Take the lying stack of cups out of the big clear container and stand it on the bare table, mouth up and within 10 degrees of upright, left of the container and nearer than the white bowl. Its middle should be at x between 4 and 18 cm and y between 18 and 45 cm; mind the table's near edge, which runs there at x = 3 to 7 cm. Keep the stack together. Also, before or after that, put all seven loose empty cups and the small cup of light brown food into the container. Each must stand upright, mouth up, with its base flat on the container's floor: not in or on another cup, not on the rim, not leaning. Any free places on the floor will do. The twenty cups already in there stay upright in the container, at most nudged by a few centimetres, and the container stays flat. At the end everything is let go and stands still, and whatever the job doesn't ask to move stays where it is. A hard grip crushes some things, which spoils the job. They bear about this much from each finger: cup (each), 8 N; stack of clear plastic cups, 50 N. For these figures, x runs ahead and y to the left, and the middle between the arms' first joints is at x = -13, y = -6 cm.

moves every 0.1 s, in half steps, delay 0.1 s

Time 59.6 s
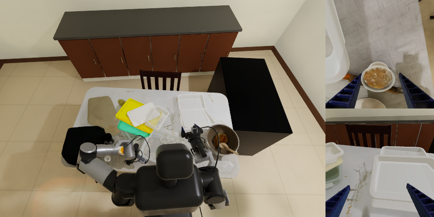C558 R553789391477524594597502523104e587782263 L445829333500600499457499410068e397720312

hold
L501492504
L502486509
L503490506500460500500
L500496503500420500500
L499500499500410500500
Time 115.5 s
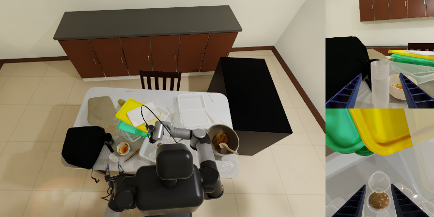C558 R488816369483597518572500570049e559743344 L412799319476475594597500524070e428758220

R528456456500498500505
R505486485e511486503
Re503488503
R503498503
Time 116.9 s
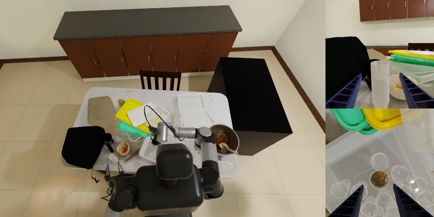C558 R495808364482597518575502566055e569740344 L412799319476475594597500524070e428758220

R656514543488580508500e626538457
R699518537490594504500e642536437
R724514522496598498500e645524419
R733508506500592492500e634506410
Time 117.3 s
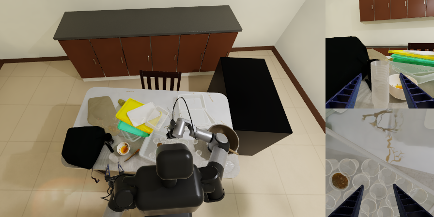C558 R529811372490597520599508510055e592746335 L412799319476475594597500524070e428758220

R713498489502578487500e610490413
R671492481504560486500e580482428
R606492483502536490500e548486454
R540498491502514496500e518494481
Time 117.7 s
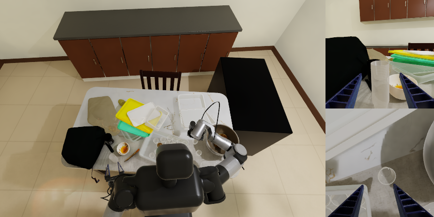C558 R569810371509597523592501460055e613745320 L412799319476475594597500524070e428758220

R507500496
hold
hold
hold
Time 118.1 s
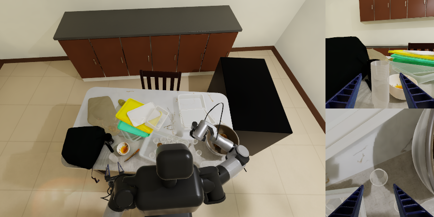C558 R571810370511597523590500456055e615744318 L412799319476475594597500524070e428758220

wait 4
R500524500
R499548499
R496560493
R499560496e497510497
R497550497e497504500
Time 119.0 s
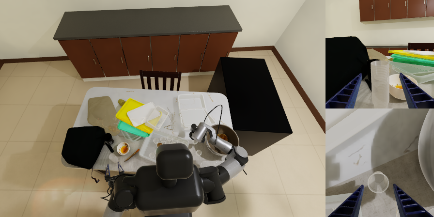C558 R571819370511597523590500456055e614747317 L412799319476475594597500524070e428758220

R503536500
R499522501
R496516498
R497508500499498501495
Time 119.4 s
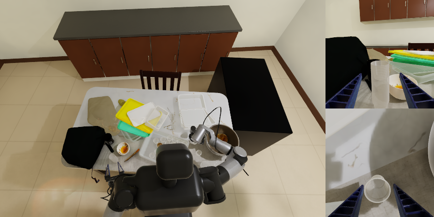C558 R572825370511597523590500456055e614748316 L412799319476475594597500524070e428758220

R497504500499498501495
R497502500499500501495
R497500500500500500495
R497500500500500500495
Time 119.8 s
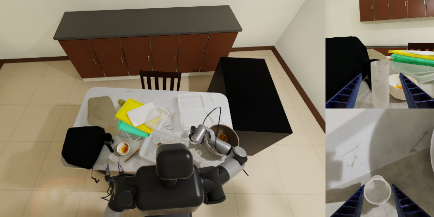C558 R572826370511597522590500457049e614748316 L412799319476475594597500524070e428758220

R497500500500500500495
R497500500500500500495
R499500501500500500495
hold
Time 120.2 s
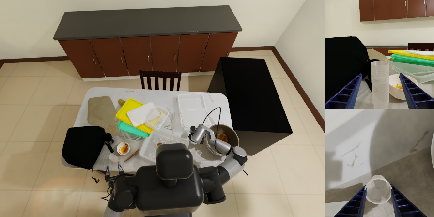C558 R571826370511597522590500457042e614749316 L412799319476475594597500524070e428758220

hold
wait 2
R500488500
R500476500
R501456501
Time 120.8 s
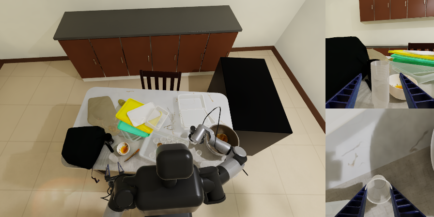C558 R571825369511597522590500457041e614748317 L412799319476475594597500524070e428758220

R501442501
R483420502501490501500
R465406497501478501500
R435410494503470500500e488448543
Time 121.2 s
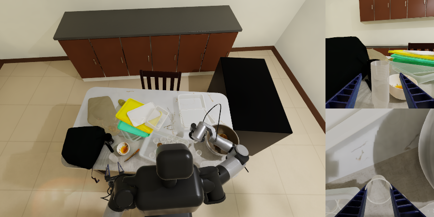C558 R569812368509597522592500461041e614743319 L412799319476475594597500524070e428758220

R416422490503466500500e471450555
R448456493501478499500
R483486499501492499500
hold
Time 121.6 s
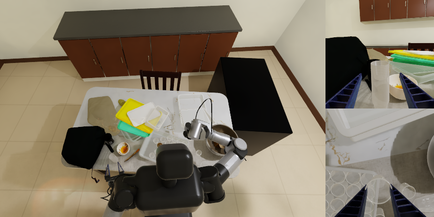C558 R557800367506597524597500478041e611736327 L412799319476475594597500524070e428758220

hold
hold
R487502501500496503500e496502504
R450508504497486505500e475510520
R399516507494470511500e447518540
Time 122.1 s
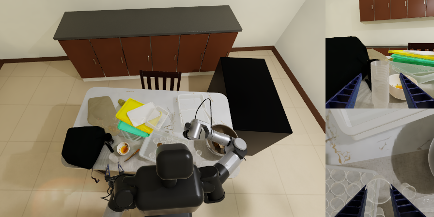C558 R555800367504597524598501481041e609736328 L412799319476475594597500524070e428758220

R352520506494456514500e418520555
R326518497495444512500e393516561
R307516482498434510500e372508561
R302514468500430506500e357498553
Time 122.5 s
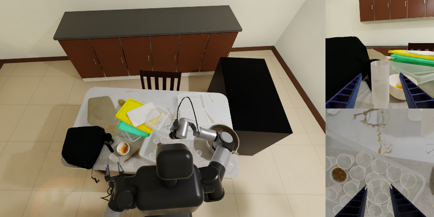C558 R523804367488597519598509517041e591739338 L412799319476475594597500524070e428758220

R311514454503428500500e348486540
R330514448507430496500e351478523
R357514445510438493500e364474507
R391514450512448492500e388476495
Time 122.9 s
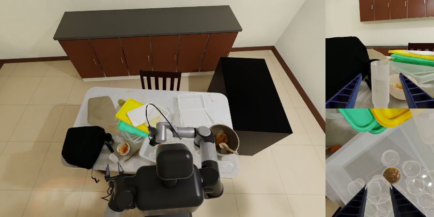C558 R485807357479597513577508564041e562737346 L412799319476475594597500524070e428758220

R423514462512460492500e416480490
R456510478507476496500e452486492
R485504492504492499500e483494496
hold
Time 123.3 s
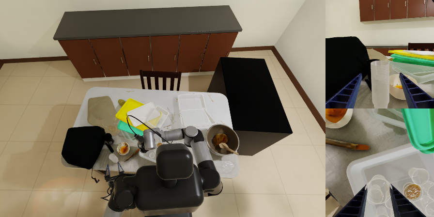C558 R471809350480597515559500581041e546734344 L412799319476475594597500524070e428758220

hold
hold
hold
R500524500
R500548500
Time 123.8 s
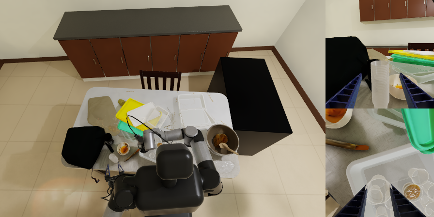C558 R471809350480597515558499581041e545734344 L412799319476475594597500524070e428758220

R503560497
R501560499
R501550499
R503538500
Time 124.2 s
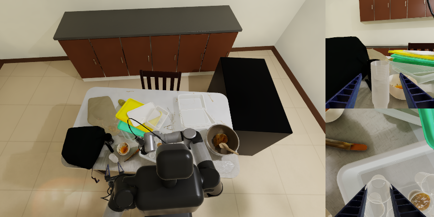C558 R471820350480597515558499581041e545739343 L412799319476475594597500524070e428758220

R500524500e497498500
R500518500e496494501
R500506503500500500507
R501502501500500500507
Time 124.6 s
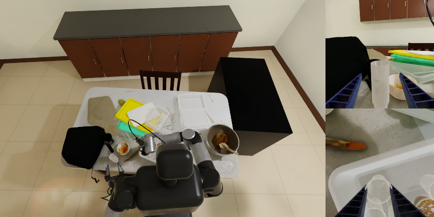C558 R471825350480597515558499581042e544740342 L412799319476475594597500524070e428758220

R500500500499500501505
hold
hold
hold
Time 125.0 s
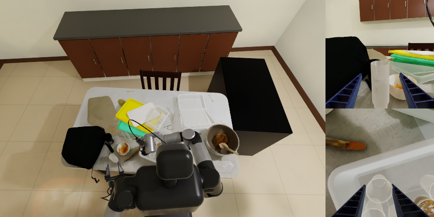C558 R471825350480597515558500581048e544740342 L412799319476475594597500524070e428758220

R500488500
R500476500
R500456503501500499508
R500444503501500499508
R497462503
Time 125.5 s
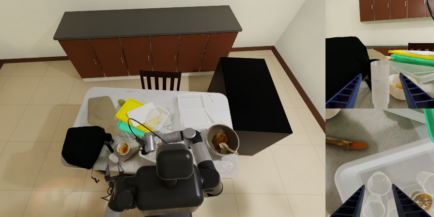C558 R471819349480597514558500581053e545737343 L412799319476475594597500524070e428758220

R500486503
hold
hold
hold
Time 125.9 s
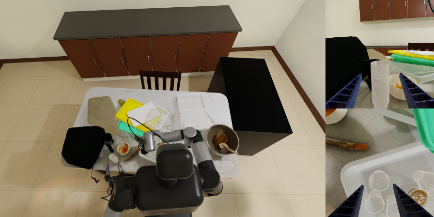C558 R471816349480597515558500581055e546736344 L412799319476475594597500524070e428758220

hold
R504498502499504501500e507502502
R515498502493512504500e527512503
R535496503485524508500e554524506
R555492507481536512500e583534503
R574490511479546516500e606542496
